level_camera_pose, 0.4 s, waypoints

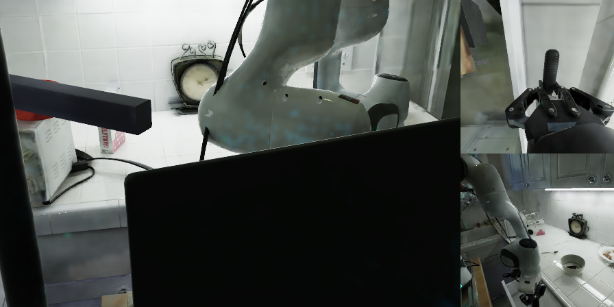R 346 682 1101, -1 100 -2, -21 2 98, 28. Camera 648, 0 43 90, 100 0 0
R586671525499600498479502598028

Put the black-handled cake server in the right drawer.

R589689527500600499480501598000
